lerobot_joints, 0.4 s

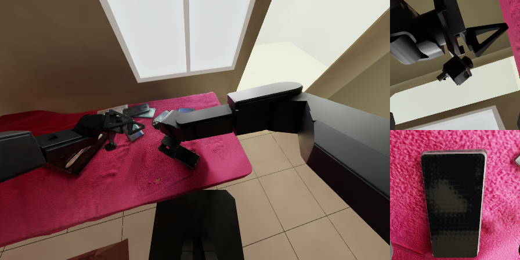R joints -64 1 103 -93 -72 -36 76, 433 92 89, -1 0 -100, 86 -51 -1, 99. L joints 41 -56 -83 69 -26 60 65, 482 251 181, 1 -100 0, 34 0 -94, 99. Torso joints 61. Base. Camera 220 24 563, 53 -1 -85, 0 -100 1
{"right_j1.pos": -63.6, "right_j2.pos": 1.5, "right_j3.pos": 103.1, "right_j4.pos": -92.5, "right_j5.pos": -71.6, "right_j6.pos": -36.4, "right_j7.pos": 75.9, "right_grip.pos": 99, "left_j1.pos": 41.3, "left_j2.pos": -56.3, "left_j3.pos": -83.3, "left_j4.pos": 68.8, "left_j5.pos": -25.8, "left_j6.pos": 59.7, "left_j7.pos": 64.6, "left_grip.pos": 99, "t1.pos": 60.7, "forward.pos": 0.0, "left.pos": 0.0, "turn_left.pos": 0.0}

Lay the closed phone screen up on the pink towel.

{"right_j1.pos": -63.8, "right_j2.pos": 1.5, "right_j3.pos": 103.2, "right_j4.pos": -93.1, "right_j5.pos": -71.6, "right_j6.pos": -36.4, "right_j7.pos": 75.9, "right_grip.pos": 100, "left_j1.pos": 41.3, "left_j2.pos": -56.3, "left_j3.pos": -83.3, "left_j4.pos": 68.8, "left_j5.pos": -25.8, "left_j6.pos": 59.7, "left_j7.pos": 64.6, "left_grip.pos": 100, "t1.pos": 60.7, "forward.pos": -0.1, "left.pos": 0.0, "turn_left.pos": 0.0}
